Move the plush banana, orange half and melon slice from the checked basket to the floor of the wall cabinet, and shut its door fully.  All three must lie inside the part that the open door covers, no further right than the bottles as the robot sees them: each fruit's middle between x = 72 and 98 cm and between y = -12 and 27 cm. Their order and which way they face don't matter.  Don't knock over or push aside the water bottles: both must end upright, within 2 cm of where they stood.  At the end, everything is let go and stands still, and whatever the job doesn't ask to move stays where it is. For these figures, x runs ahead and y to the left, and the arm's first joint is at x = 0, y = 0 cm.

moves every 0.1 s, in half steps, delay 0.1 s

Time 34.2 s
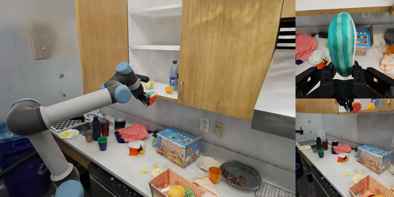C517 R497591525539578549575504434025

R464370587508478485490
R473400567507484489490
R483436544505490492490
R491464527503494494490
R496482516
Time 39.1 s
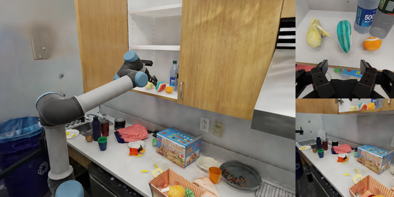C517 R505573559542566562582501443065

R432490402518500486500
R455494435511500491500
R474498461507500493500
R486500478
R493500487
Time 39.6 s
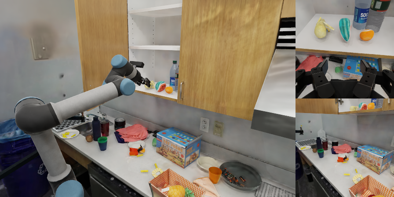C517 R495572545545559567583501444065

R497500492
R499500494
R500500496
hold
hold
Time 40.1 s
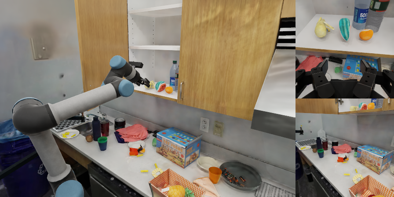C517 R495572544546558567583500444065

hold
hold
hold
R494508497504500496460
R489516493511500493460
R474538479526502483460
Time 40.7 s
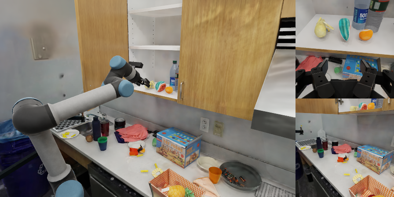C517 R495572544546557568583500444065

R461560468541502472490
R443586454557504460460
R428606440570504449463
R421614435577506444475
R430596442564504453475
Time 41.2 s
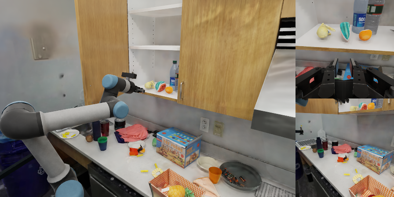C517 R490581540555534577582500442018

R424598439566504451488
R433580448552504461500
R425584450557504460500
R434568459546502467500
R426574458550504463499
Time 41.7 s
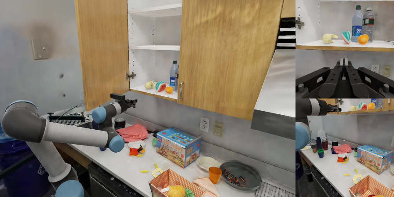C517 R480594532560496580580499440001

R435560465541502470499
R409568464548504463499
R421554471539504472499
R391564470548506463499
R358560474552508461499
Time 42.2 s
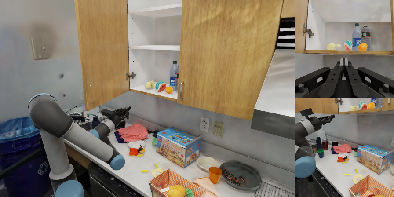C517 R470603527558467574579499438001

R325558481555510458499
R298544492550512461499
R282528504544514467499
R275514516537514472499
R272504523531514477499
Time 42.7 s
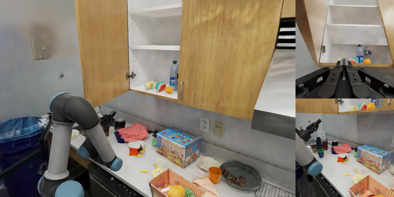C517 R444609525551437559575498433001

R292470524526514481499
R315440522522512484499
R376402511515510490499
R429374502511506493499
R483384490506504497499
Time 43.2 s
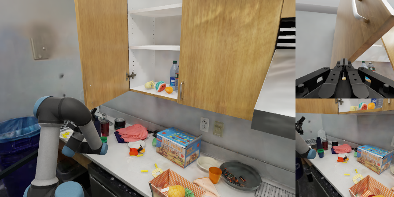C517 R416603528547425546570500428001

R518402480
R539436476
R549462473
R560480470
R570490465498498502499
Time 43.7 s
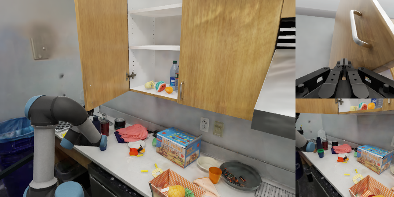C517 R417590526547423544569500427001

R593496460
R612498454
R632500452498498504499
R646500452
R658502457495498506499
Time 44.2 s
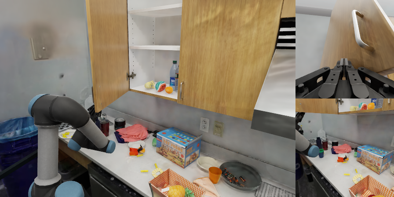C517 R432589520547424545569500428001

R665502464493498507499
R670502472493500507499
R673504481491500509499
R674504493491500511499
R675504501491498511499
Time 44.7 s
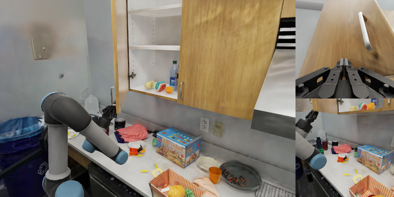C517 R456589515549427547569500428001

R676502513491498513499
R677502523489498513499
R675502533489498513499
R674504543486500515499
R671504555486500515499
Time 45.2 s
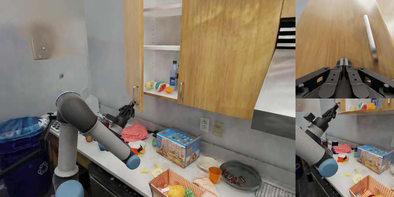C517 R482590517553432551570500428001

R668504565484500516499
R663504576484498518499
R660504584484498518499
R646504586484498518499
R633506587484500518499
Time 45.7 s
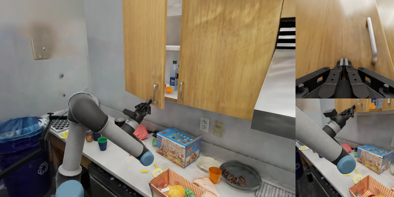C517 R506590527558441556570500429001

R605506572486500515499
R580504559489500511499
R552504542493500507499
R531502528495500506499
R516502516
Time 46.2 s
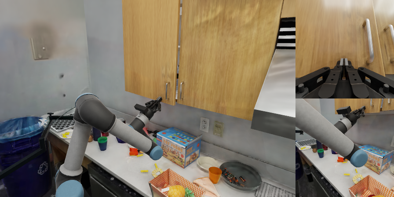C517 R521590536561448560570500428001

R509502511
R505502507
R504502504
R502502504
hold
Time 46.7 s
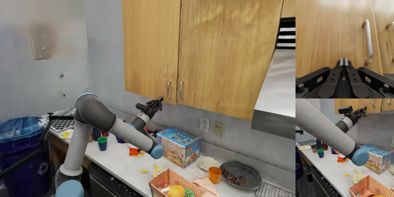C517 R522590537562450560570500428001

hold
hold
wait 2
R495502493500500500540
R489506489500500500540
R475512473500500500540
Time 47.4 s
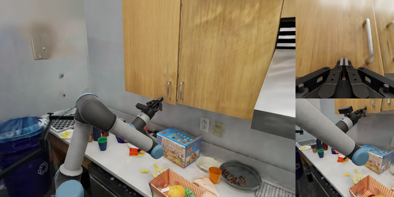C517 R522591538562450560570501429002

R460518457500500498540
R442524437500500498540
R428532422500500498540
R424532419500500500540
R424532419500500500540
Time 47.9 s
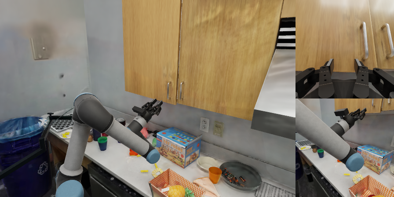C517 R516594532562450561570500429049

R439524435502500500530
R451518448502500500516
R467510466
R478506478
R487502487
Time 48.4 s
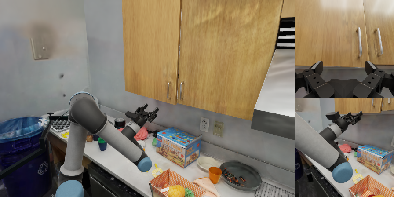C517 R508598523562450560570501429085

R493500491
R495498493
R496498496
R496498496
hold
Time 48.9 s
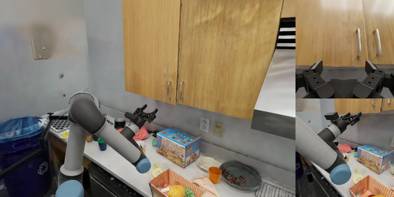C517 R507598522562450560570501429085

hold
hold
hold
hold
hold
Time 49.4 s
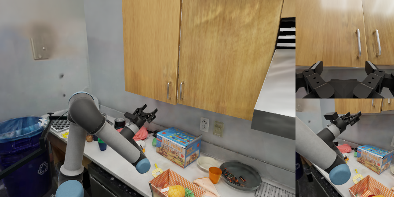C517 R506598521562450560570501429085

hold
hold
hold
hold
hold
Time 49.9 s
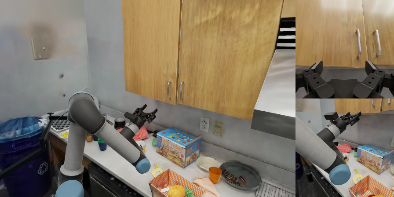C517 R506598521562450560570501429085

hold
hold
hold
hold
hold
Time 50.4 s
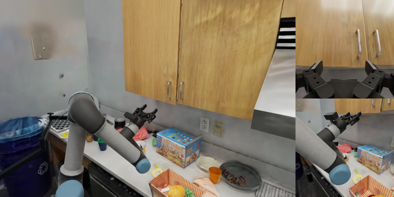C517 R506598521562450560570501429085

done
